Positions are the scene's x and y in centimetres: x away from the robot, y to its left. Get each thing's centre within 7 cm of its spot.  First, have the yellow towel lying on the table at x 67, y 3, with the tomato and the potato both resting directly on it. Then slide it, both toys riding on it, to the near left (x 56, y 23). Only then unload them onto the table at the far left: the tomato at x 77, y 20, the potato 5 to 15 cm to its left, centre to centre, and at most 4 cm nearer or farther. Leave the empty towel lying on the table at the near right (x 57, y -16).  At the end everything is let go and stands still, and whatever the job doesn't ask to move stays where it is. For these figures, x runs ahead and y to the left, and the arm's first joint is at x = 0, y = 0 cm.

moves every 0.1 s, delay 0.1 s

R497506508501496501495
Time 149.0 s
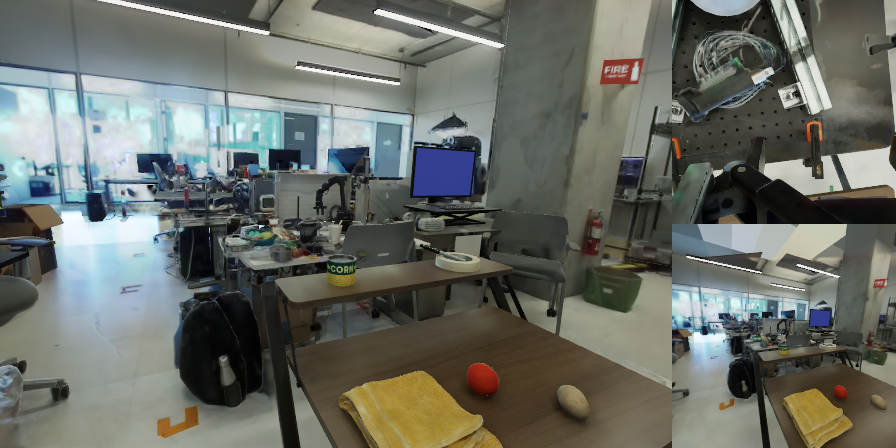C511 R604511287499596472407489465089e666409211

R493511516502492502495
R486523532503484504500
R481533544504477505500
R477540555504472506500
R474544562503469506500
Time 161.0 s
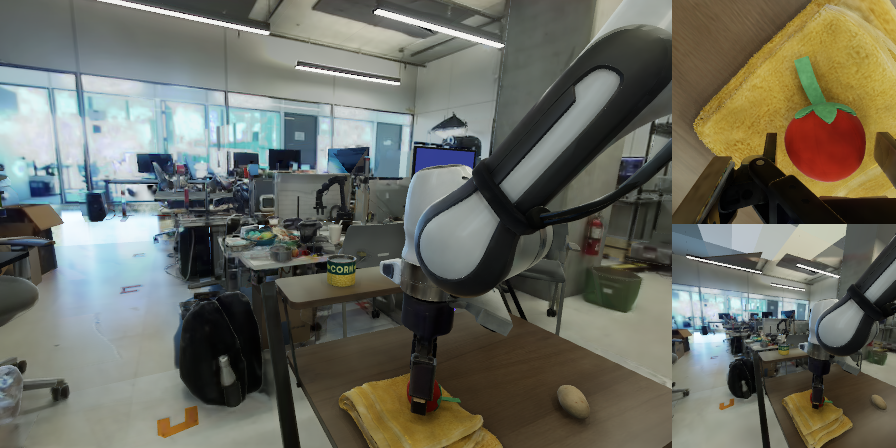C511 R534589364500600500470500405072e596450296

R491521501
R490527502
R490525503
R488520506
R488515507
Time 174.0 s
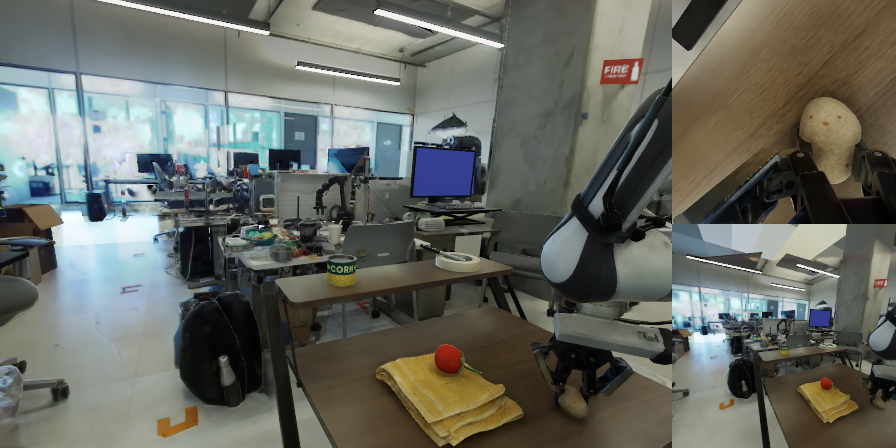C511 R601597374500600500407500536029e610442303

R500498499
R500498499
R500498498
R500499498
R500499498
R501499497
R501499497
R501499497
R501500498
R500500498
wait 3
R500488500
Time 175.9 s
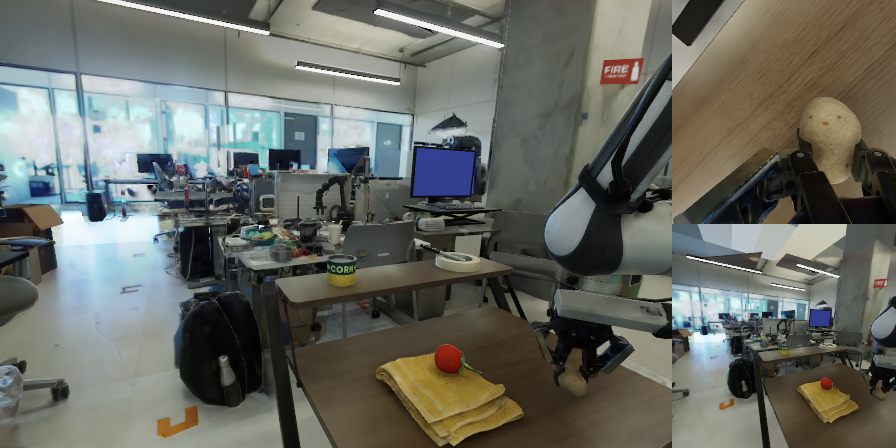C511 R600583375500600502406499534029e612434297

R478447497498482500490
R469466499499474499490
R459485503500466498490
R452497507500461498490
R447503512500458499490
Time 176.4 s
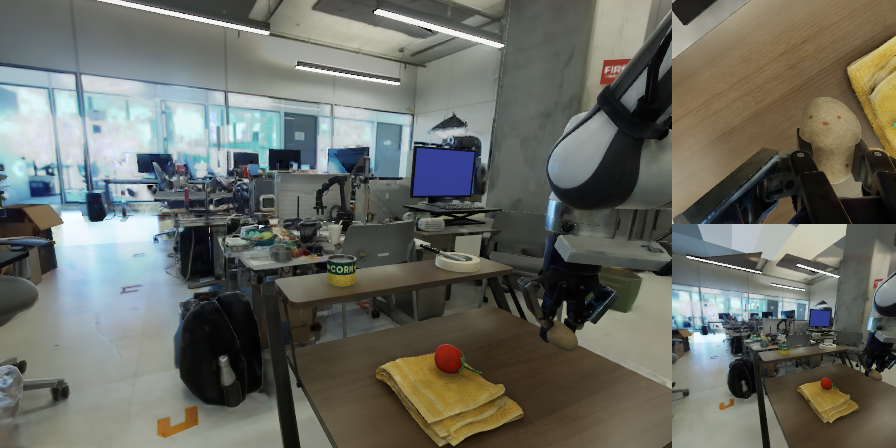C511 R587567373498600501400498504029e614425290

R445505518500456499490
R446508522500456499490
R446510524500456498490
R447512525501456498490
R446512526501456499490
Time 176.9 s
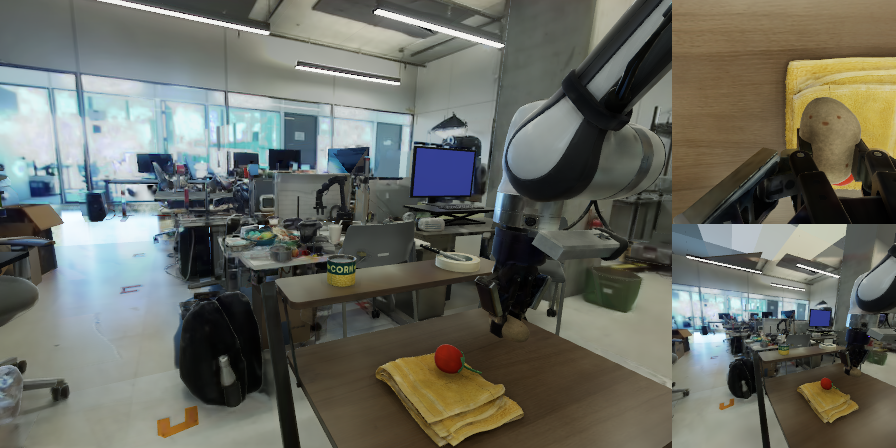C511 R565565375496600501413498451029e611429291

R445513525501456499490
R444513525501456499490
R447517525501458499490
R449521525501460499490
R460538523501468498490
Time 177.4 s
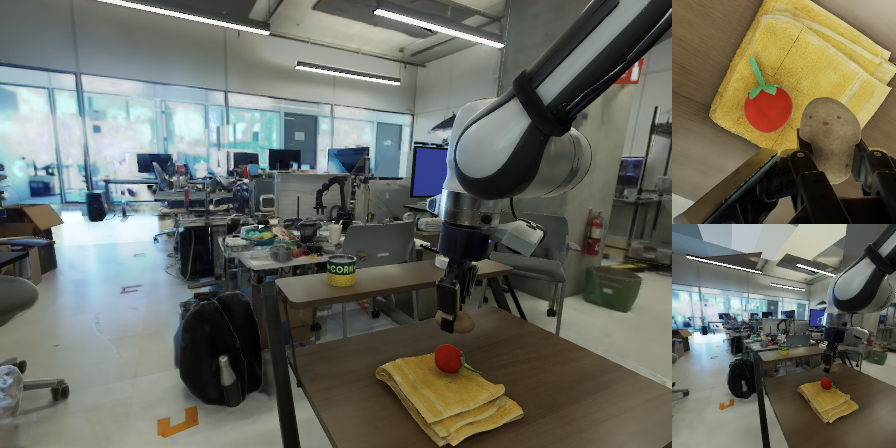C511 R545566378495600501451499413029e606438296

R470554522501476498490
R482565519500485498490
R490570517500492499490
R495560517500496500490
R496547517
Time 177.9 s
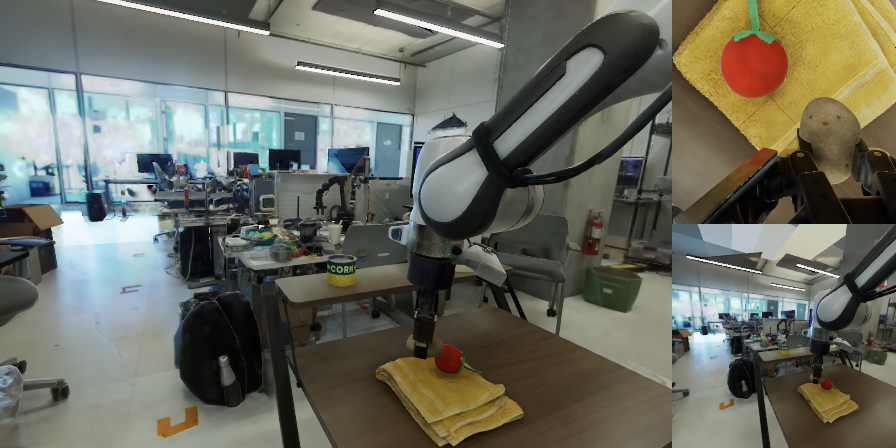C511 R538583380496600500469499405029e602450301

R496531517
R496519515
R496512514
R497510512
R498511510
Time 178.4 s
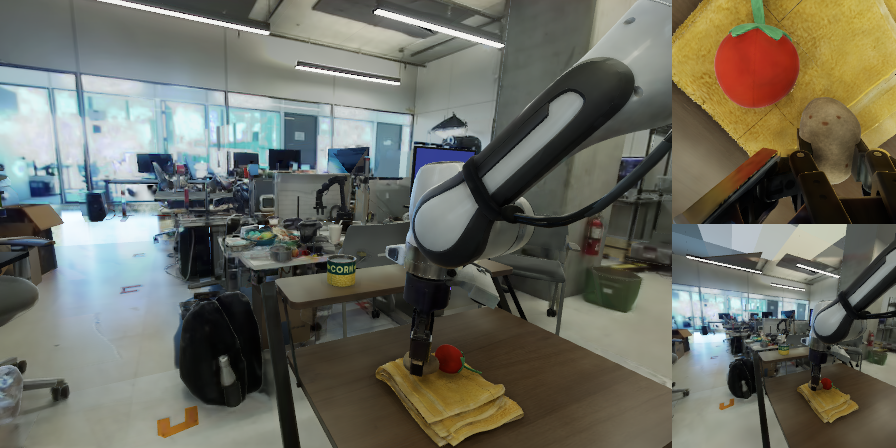C511 R537587381496600500469499405029e601457304

R499512509
R500512508
R500509507
R499505505
R498501502
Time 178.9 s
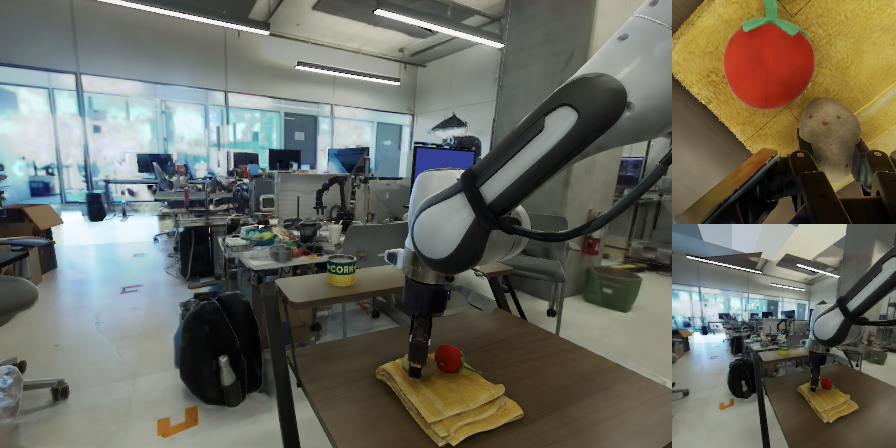C511 R537591384496600500470499405029e601460305

R498498500
R499497499
R500497498
R501498498
R502498498
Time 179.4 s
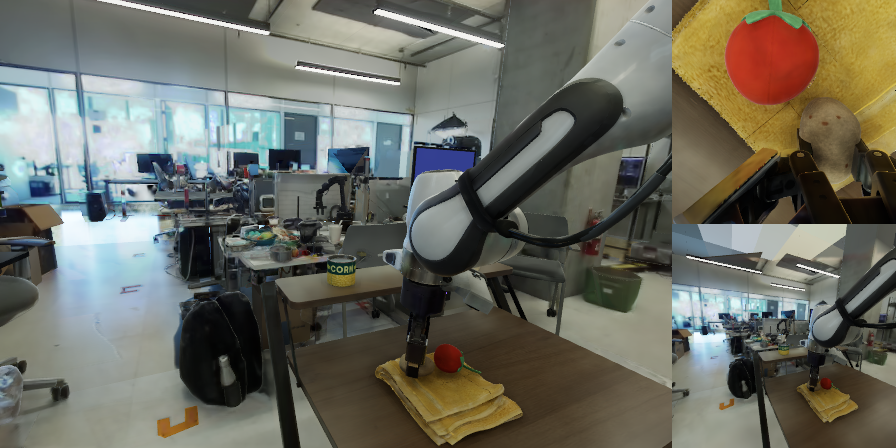C511 R536591384495600501470499405029e601461305

R502498498
R502498498
R502498498
R502498498
R502498498
R502498498
R502498498
R502498498
R502499498
R502499498
R502500498
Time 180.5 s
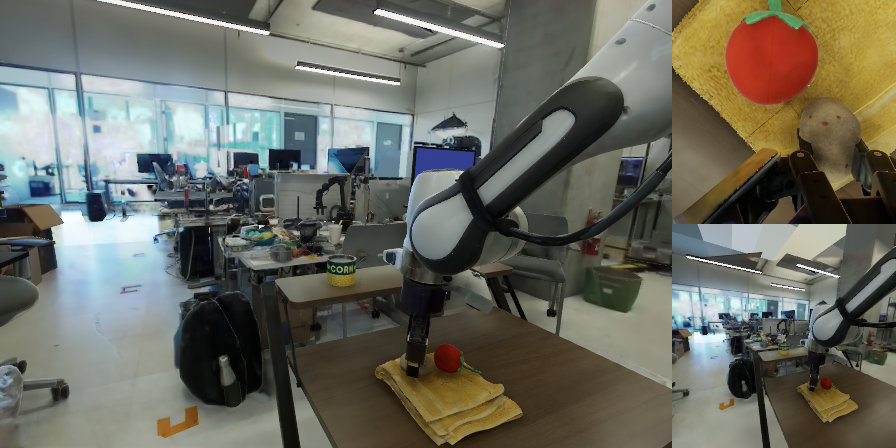C511 R536590384495600501470499405029e601460305

hold
hold
hold
hold
R500500501501500499540
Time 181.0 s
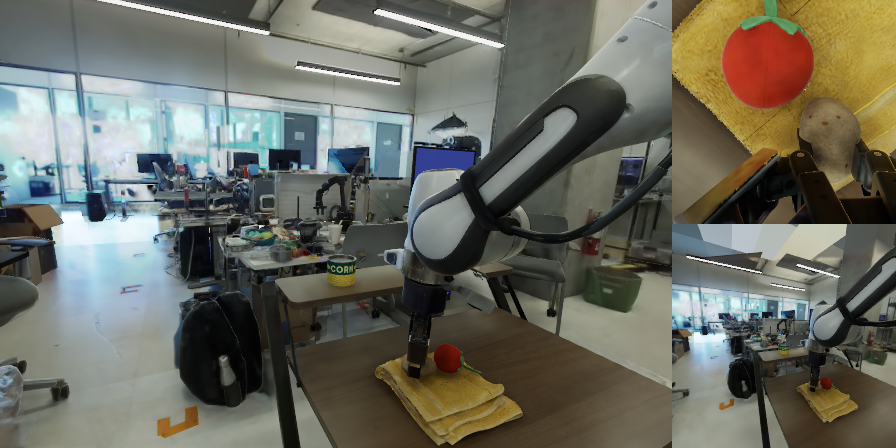C511 R537590383496600500470499404029e601460305

R500500501501500500540
R500500501500500500540
R499500501500500500533
R500500501500500500523
R500501501500500500513
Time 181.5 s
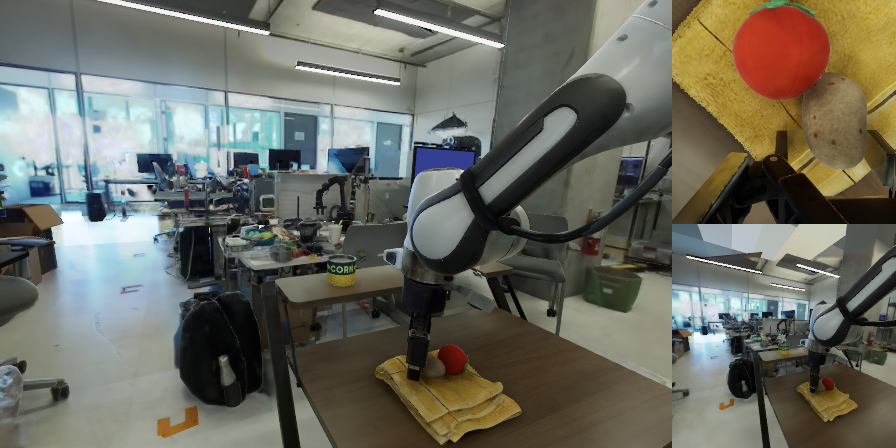C511 R537590383496600501471500404068e601460305

hold
hold
hold
hold
hold
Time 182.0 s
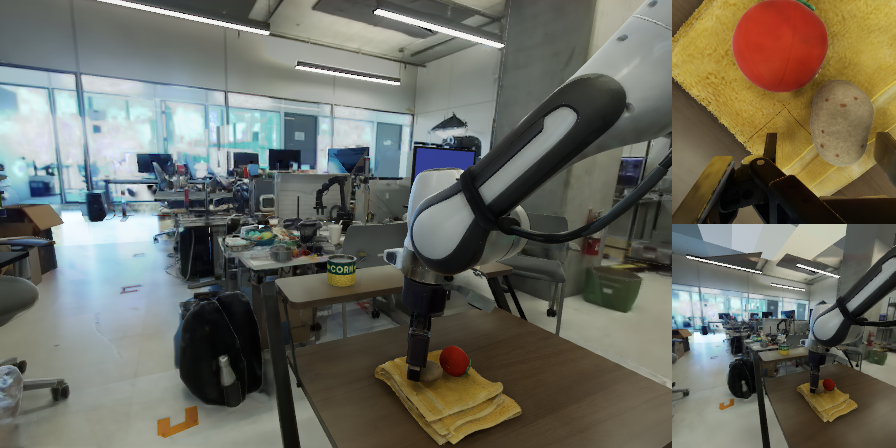C511 R537590384496600501471500404072e601460305

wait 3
R510501504500500499500
R520502508
R532503513499500498500
R540503515498500497500
R534507512
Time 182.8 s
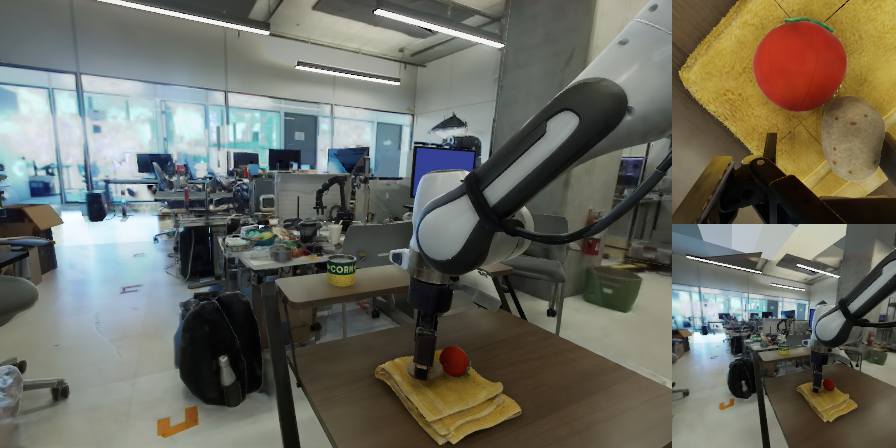C511 R543591387498600501470501405072e602460306

R526511507
R513514501
R504516498
R500513497
R498510499
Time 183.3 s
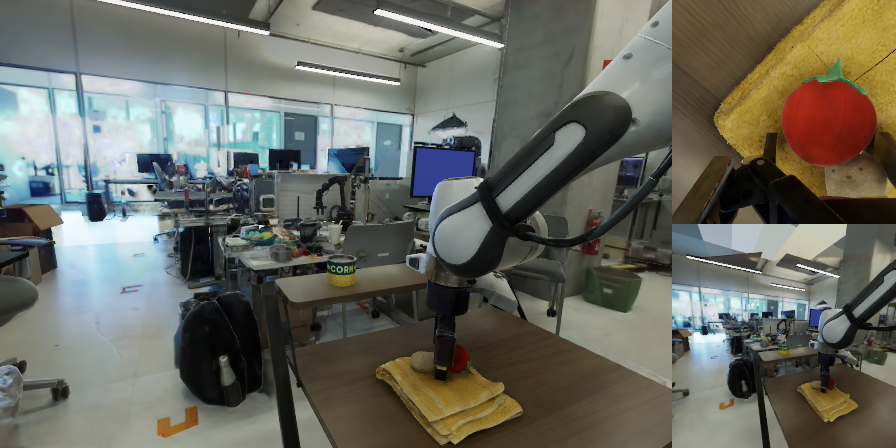C511 R551594389500600500469500405072e605460308

R497507501
R496505501
R496505501
R496505501
R496505501
